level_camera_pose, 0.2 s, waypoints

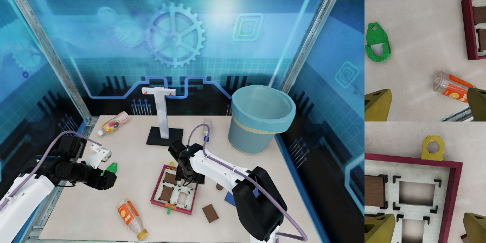R 27 730 350, 4 98 17, 99 -2 -15, 67. L -303 617 305, 25 91 33, 92 -11 -38, 76. Camera 807, -1 72 69, 100 1 0
R507682338504598517599498485067 L424654326525591533592489462076

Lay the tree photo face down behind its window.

R515678345500596527600501496076 L424654326525591533592489462075
